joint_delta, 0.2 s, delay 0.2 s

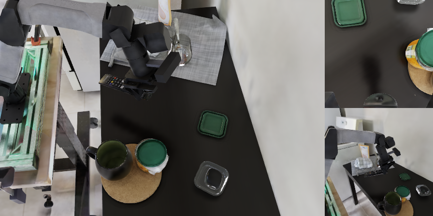R joints -9 118 108 -61 13 20, 427 -89 143, 27 -27 -92, -53 -84 10, 41. Camera 448 -585 880, 4 51 -86, 100 -8 0

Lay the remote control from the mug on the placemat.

R538563510517442513459
